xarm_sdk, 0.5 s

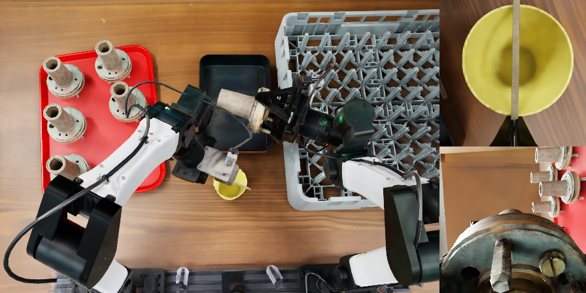R 341 -61 213, 35 94 -2, -3 -1 -100, 93. L 240 44 89, -19 -37 -91, -91 41 2, 4. Camera 42 30 909, 30 -1 -95, -3 -100 0
right.set_servo_cartesian([341.0, -60.7, 213.3, -90.9, 1.6, -20.7])
right.set_gripper_position(829)
left.set_servo_cartesian([239.5, 44.5, 89.2, 178.8, -24.7, -113.6])
left.set_gripper_position(33)

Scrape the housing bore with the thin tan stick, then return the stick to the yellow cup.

right.set_servo_cartesian([340.9, -60.7, 213.4, -90.9, 1.5, -20.7])
right.set_gripper_position(466)
left.set_servo_cartesian([250.5, 59.8, 136.6, 187.3, -24.6, -117.2])
left.set_gripper_position(0)
